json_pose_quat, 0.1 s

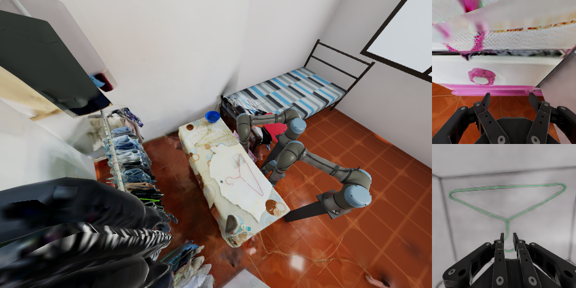R 365 -558 77, 2 1 -100, 13 -99 0, 24. L 308 -148 200, 69 13 -71, 18 -98 0, 88. Camera 878 236 1715, -18 -53 -83, -95 30 1
{"right": {"position": [0.365, -0.558, 0.077], "rotation": [0.003, -0.998, -0.066, -0.008], "gripper": 0.024}, "left": {"position": [0.308, -0.148, 0.200], "rotation": [0.037, -0.921, -0.084, -0.379], "gripper": 0.088}}

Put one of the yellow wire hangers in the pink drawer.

{"right": {"position": [0.355, -0.560, 0.147], "rotation": [0.002, -0.998, -0.065, -0.010]}}
